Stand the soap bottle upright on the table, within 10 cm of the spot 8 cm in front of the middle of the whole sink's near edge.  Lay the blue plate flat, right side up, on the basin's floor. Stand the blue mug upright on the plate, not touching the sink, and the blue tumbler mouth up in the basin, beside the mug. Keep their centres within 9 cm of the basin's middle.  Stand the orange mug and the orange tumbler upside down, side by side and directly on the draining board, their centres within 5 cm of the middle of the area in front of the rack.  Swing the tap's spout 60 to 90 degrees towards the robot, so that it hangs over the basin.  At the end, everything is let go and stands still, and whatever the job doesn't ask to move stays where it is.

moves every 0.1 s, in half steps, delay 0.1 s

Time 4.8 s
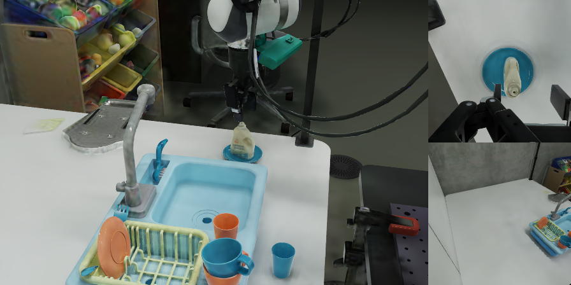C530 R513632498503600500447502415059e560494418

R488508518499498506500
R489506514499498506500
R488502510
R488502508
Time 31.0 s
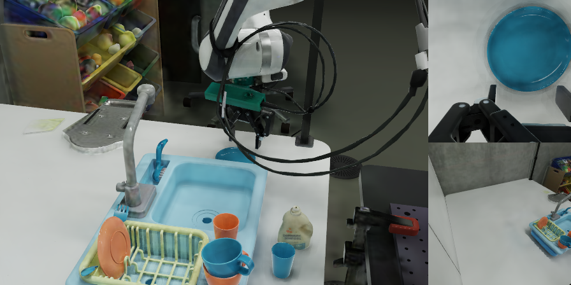C530 R513653504499600501409499542066e548513419

R481372402498442498500
R500500500500500500500
R500500500500500500500
R508524520
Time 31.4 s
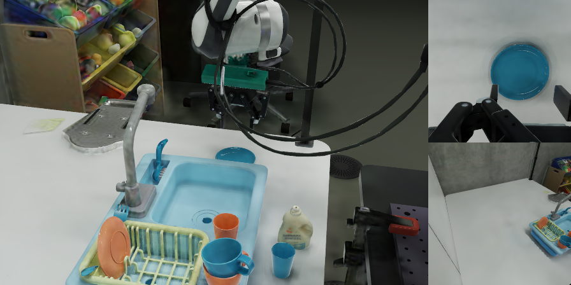C530 R510641496499600500404499530066e549501413

R502518519
R492508519
R488504520
R488504520
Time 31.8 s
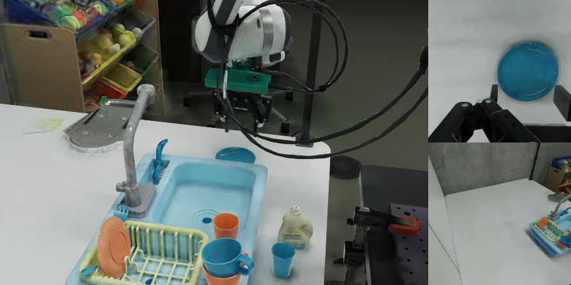C530 R512643496500600499405500530066e549503414

R490514531502498500522
R490526541502498500522
R494546558502498500519
R498564571500500500510
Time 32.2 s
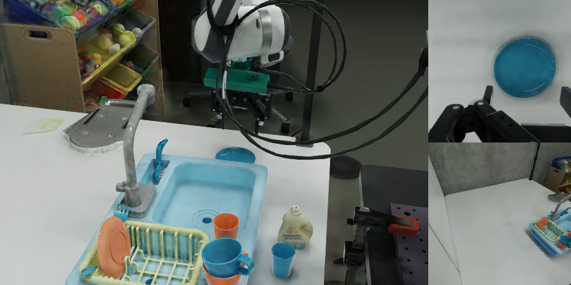C530 R511644499499600501405499530086e549505416

R499560565
R498566563
R494570558
R491572547
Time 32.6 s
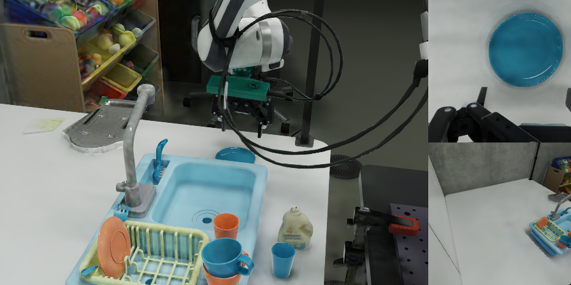C530 R512653507499600502405498532087e549514421

R491574535
R491556523496496499500
R491544515496496499500
R490534510
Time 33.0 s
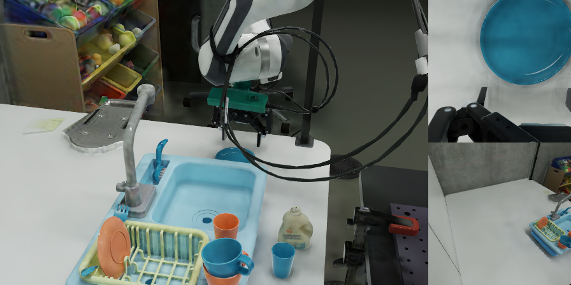C530 R513661511499600502405499531087e549523424

R488522500
R487516491
R487510485
R487508483
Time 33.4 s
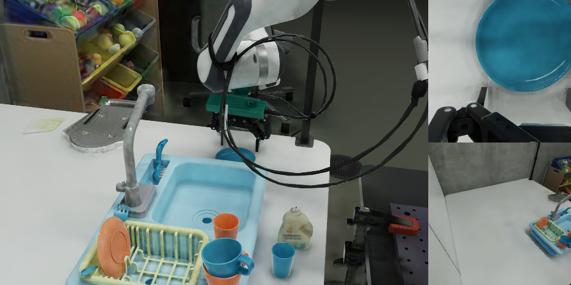C530 R511664510499600502405499530087e549525424

R491506486
R493506484
R496506481
R496506481
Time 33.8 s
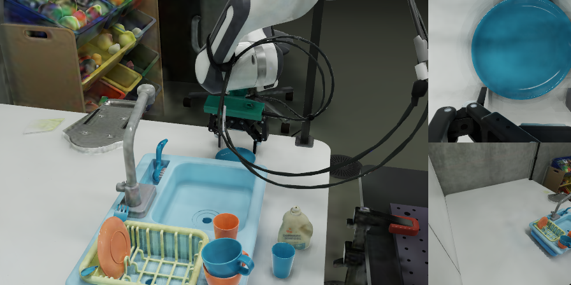C530 R510665509499600501405498530087e548525424

R496506481
R496506481
R497504485
R498502487
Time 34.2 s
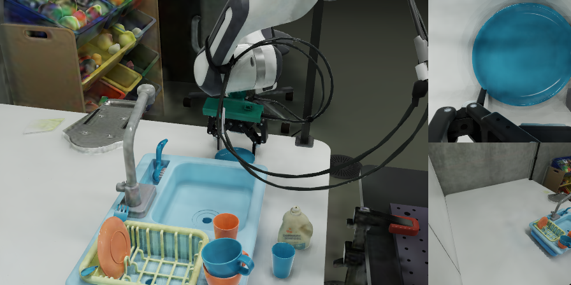C530 R509665507499600501404499529088e548525424

R500502488
R500504488
R500502488
R500504488
R500504488
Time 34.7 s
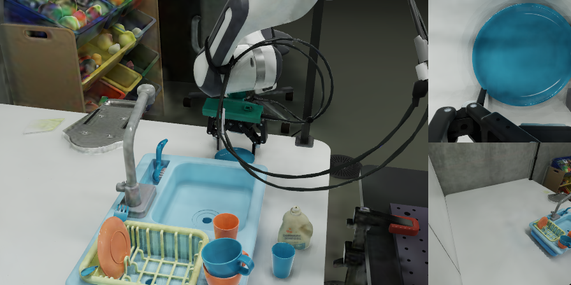C530 R509665507499600501404498529088e548525424

R502504488
R502504490
R502504490
R502504492
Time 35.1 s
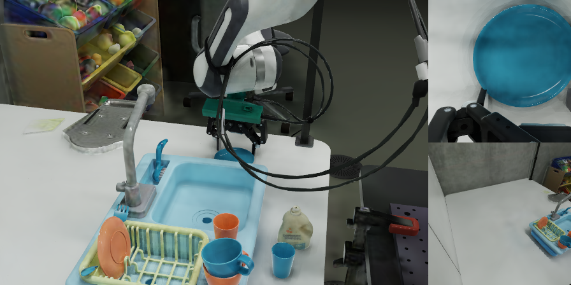C530 R509665507499600501404498529088e548525423

R502504492
R505500485496504497500
R510496482495504497500
R510496480495504497500
R509496477495504497500
R507494477495502497500
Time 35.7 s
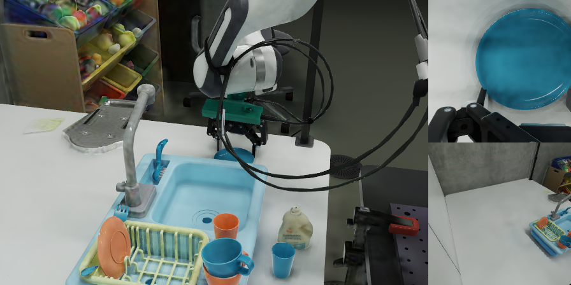C530 R510665505499600501405499530087e547524423

R503494476
R501496476
R502496480
R503496486
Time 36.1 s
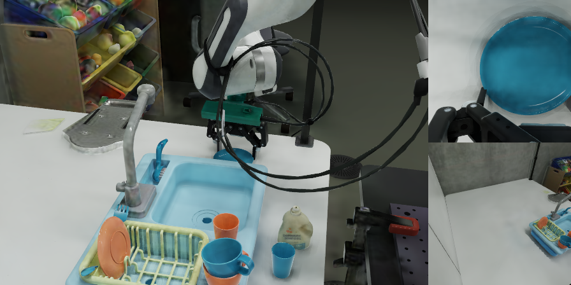C530 R509665503500600500405500531088e547523422

R504496491
R503496495
R503496495
R503496495
R503496495
R503496496
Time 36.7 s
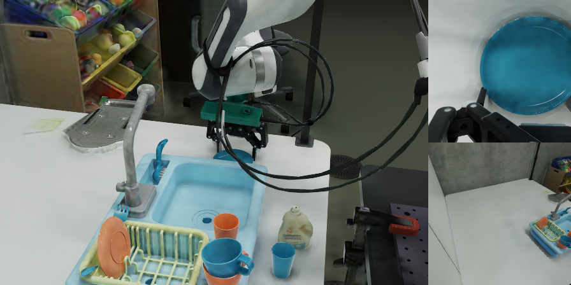C530 R509665502500600500405500531087e547523422

R502496498
R502496498
R502496500
R502494500498500498495
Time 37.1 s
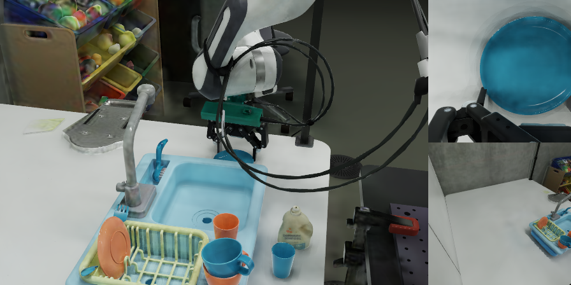C530 R510665501500600499405501531087e547522422

R502494502500500500495
R502494502500500500492
R501494504500500500493
R501494504500500500494
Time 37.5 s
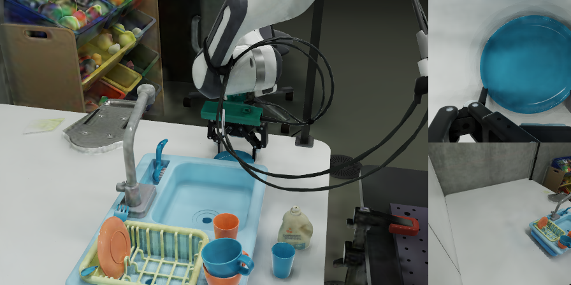C530 R510665501501600498405501531085e547522422

R501494504500500500494
R501496506
R501496506
R501498504
R501498504
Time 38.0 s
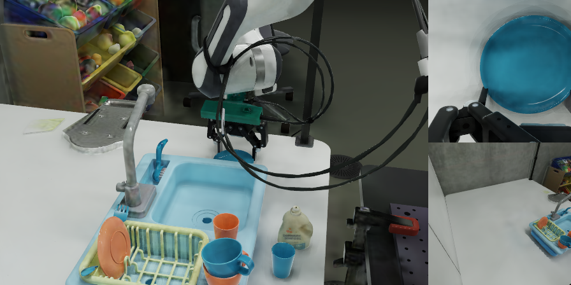C530 R510664501501600498405501531085e547522422

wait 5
R498486502500500500488
R498472500
R494448489502490500490
R493428474502482500490
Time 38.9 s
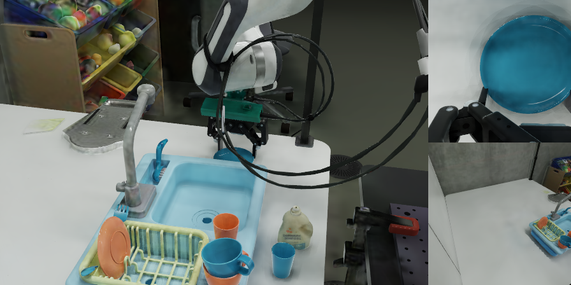C530 R509662502501600499405501531085e547519421

R488398449500468500490
R484376427500458500490
R488362410498450500490
R494356397498446500490
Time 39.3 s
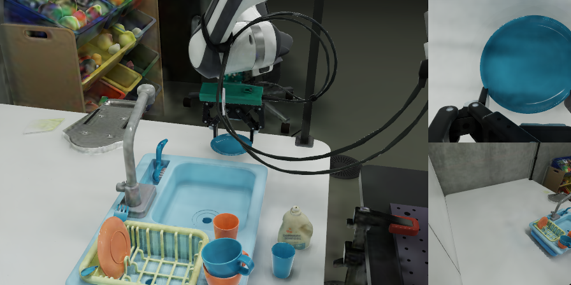C530 R506647497501600500401501515085e549507416

R514386391498448500490
R531418388500452502490
R543446388500456502490
R537470418502468502490
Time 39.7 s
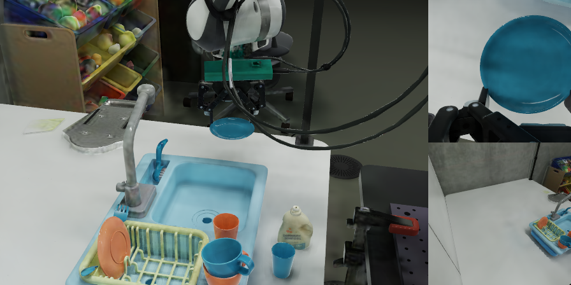C530 R507632482502600497400502493085e553492408

R511480423504468503490
R487486422505466505490
R468488414507462505490
R469490433507470505490
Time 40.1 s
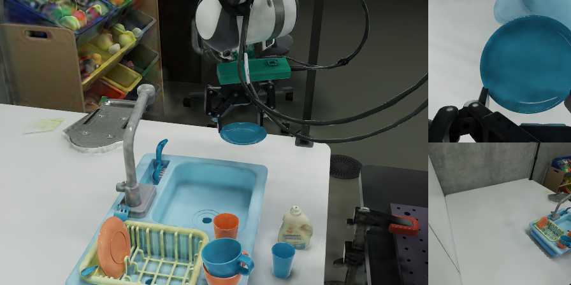C530 R508630470503600496402502479085e556485403

R463490431507470505490
R460490433507468507490
R453490427507464507490
R461490441507470507490
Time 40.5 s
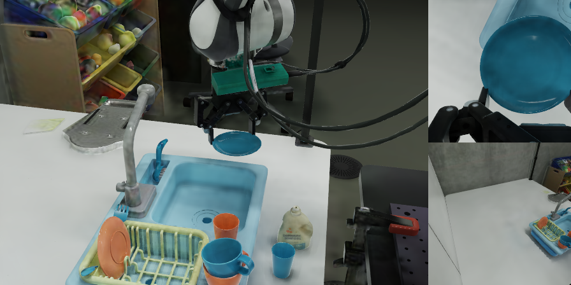C530 R503629459503600497406502465085e556482398

R459490439505470507490
R456490436505470507490
R451490427505466507490
R458492443507472507490
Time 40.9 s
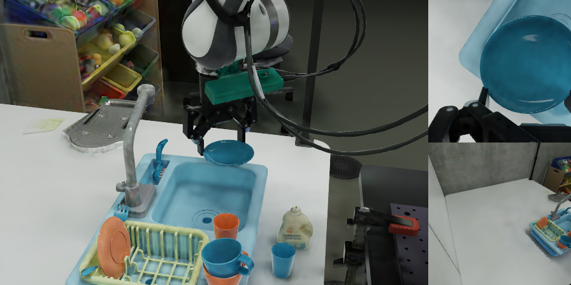C530 R498628449503600497411501454085e556480394

R457498438507468507490
R456506436507464507490
R454512434505462507490
R458538447505460507490
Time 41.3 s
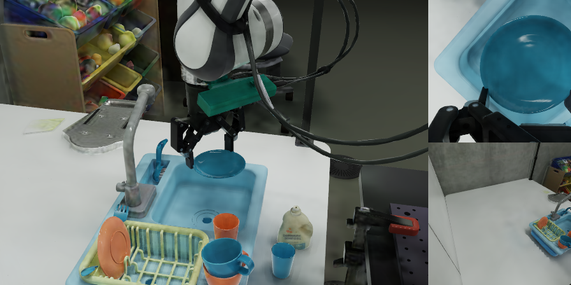C530 R493628438503600498419501441085e555479391

R465564462505458507490
R473580480505458507490
R480594496505462507490
R481592504505468507490
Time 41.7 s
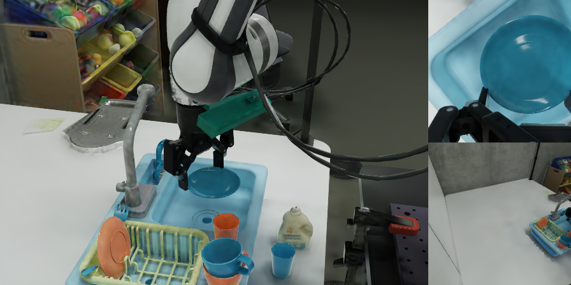C530 R491636431503600498431501427085e552482391

R479584512503474507490
R476572518503478507490
R472552519502482509490
R472544517502486509490
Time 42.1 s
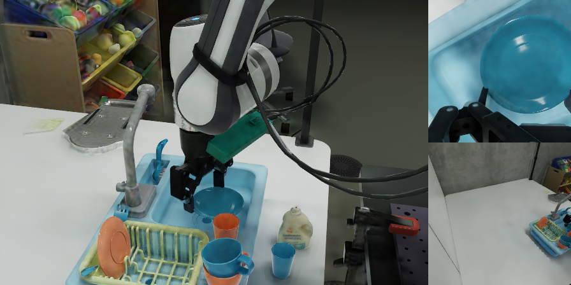C530 R492645431503600498439501421085e547488394

R473540515502490509490
R473538513503492507490
R473536513505494507490
R473536513505494507490
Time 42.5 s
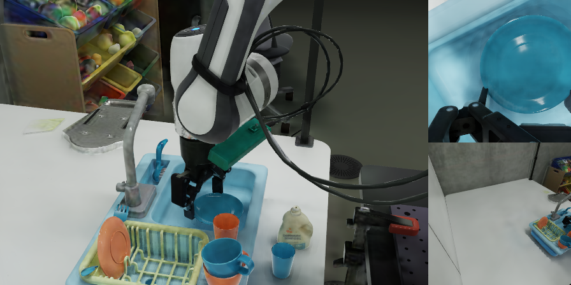C530 R491649431503600498441500419085e546491395

R475536513504494509490
R475536511502494509490
R475532511503494507490
R477526514503496507490
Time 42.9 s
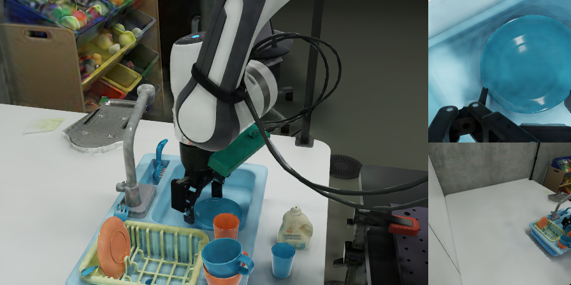C530 R491651431503600498441501419085e544492396

R475520513503496507490
R477516514502496509490
R477514512502496509490
R479514512503496507490
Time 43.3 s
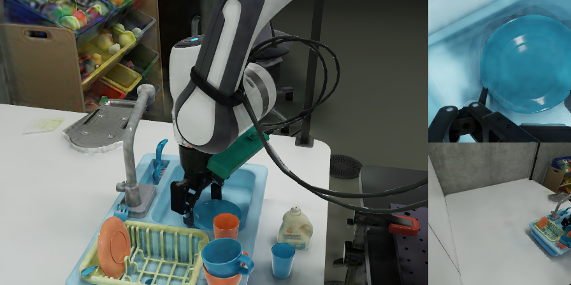C530 R490652431502600499442500419085e544494396

R482514511503496507490
R487512505
R491508502
R496504499
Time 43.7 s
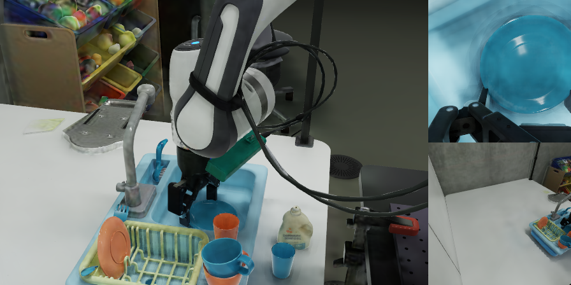C530 R488654432500600500443500418085e543495397

hold
R500496498
R500496498
R502496498
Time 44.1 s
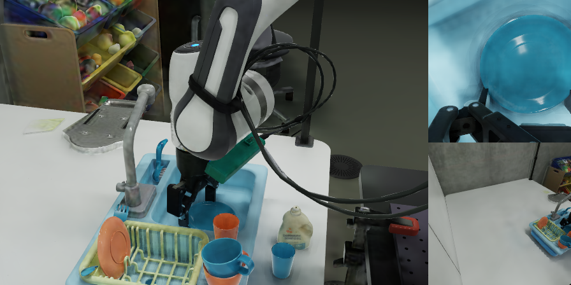C530 R488654433500600500443500418085e543496398

R502496498
R502496498500500500514
R502496498
R502496498
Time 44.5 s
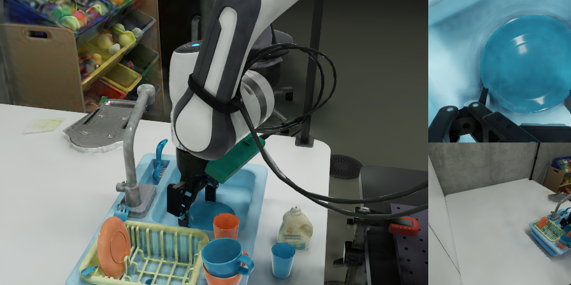C530 R488654433499600500443500418088e543496397

R502496498
R502496498
R502496498
R502496498
R502496498
R502496498
R502496498
R498482502
R493468505
R498436502
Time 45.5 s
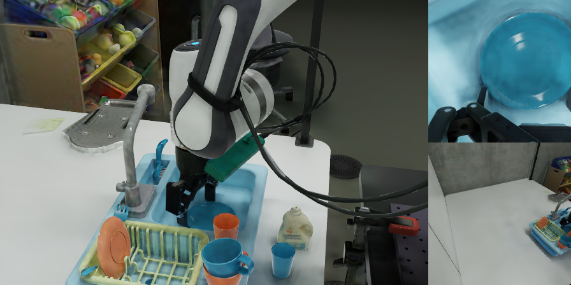C530 R487653433498600500443499418087e544494397

R507410497
R544396472500506498480
R577390450502508498480
R608394430504512499483
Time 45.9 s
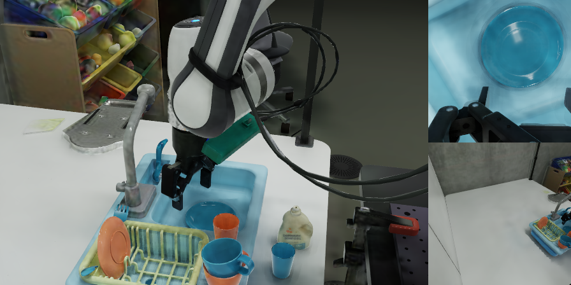C530 R488641432496600501443499418075e550486393

R623400417506516501493
R624402413507518505500
R624402413509518506500
R621402414509518508500
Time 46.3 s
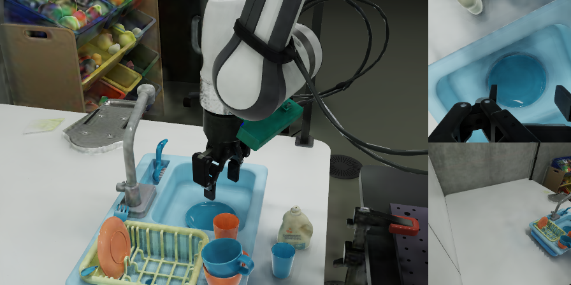C530 R504628421495600504438500422067e564472384

R619400416508518510500
R608426418508518512500
R599452422507520514500
R574474437504518513500
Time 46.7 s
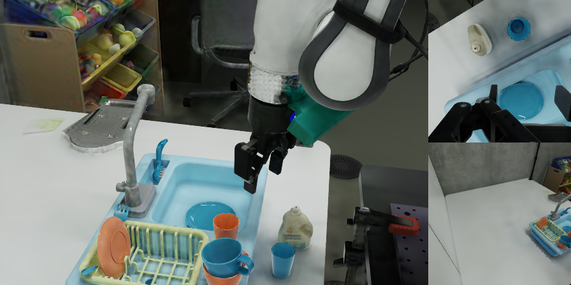C530 R520618410493599510433503426067e581462378

R544516462504518511500
R519550486504516509500
R505578505505516507500
R501580516504514503500e312566470
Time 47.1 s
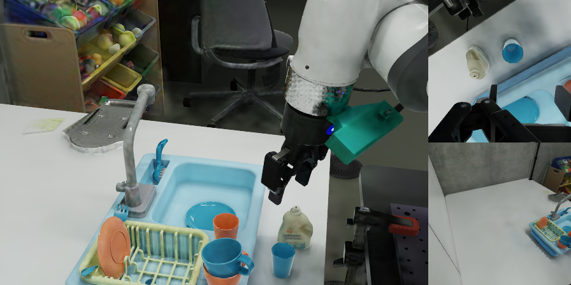C530 R526619403486598511429498429067e584462378

R495590524504512499500e265598402
R490592531509508496500e262614373
R488586538513504495500e288620368
R487576546518502493500
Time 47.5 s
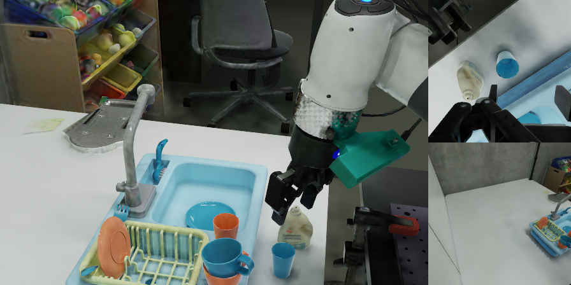C530 R527628400485598508425494434067e565469372

R489562547515502495500
R490548541513504496500
R491532537511504498500
R488526528508504500500e463538482
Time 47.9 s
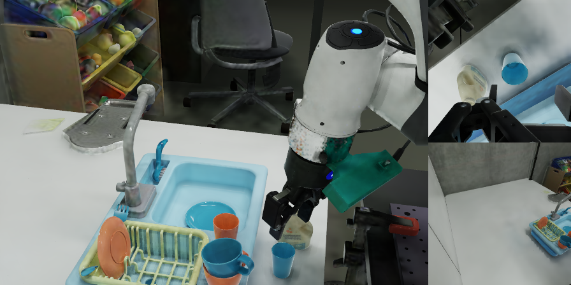C530 R527635403486598512425498434067e549479362

R487524524506502499500e469532490
R486526518506500499500
R490528518
R492526521e471530500
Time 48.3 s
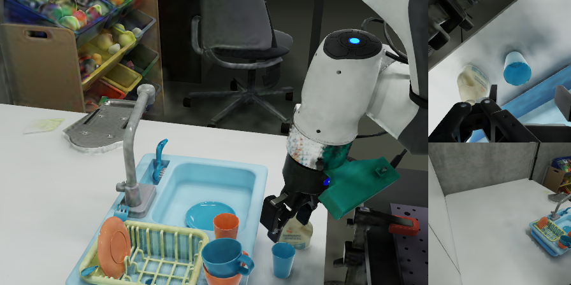C530 R527637403486598514423498436067e546482361

R492522521e477524504
R492516519
R492512519
R492510519
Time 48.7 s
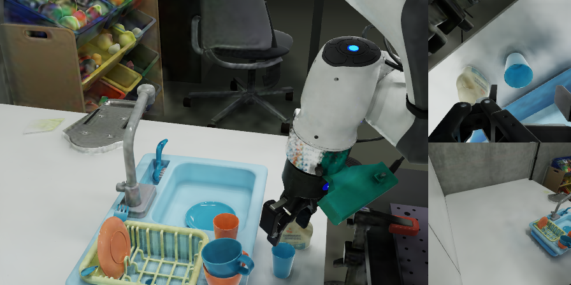C530 R527639404487598515423499436067e545484360

R493510517
R493508517
R494508511
R496506507
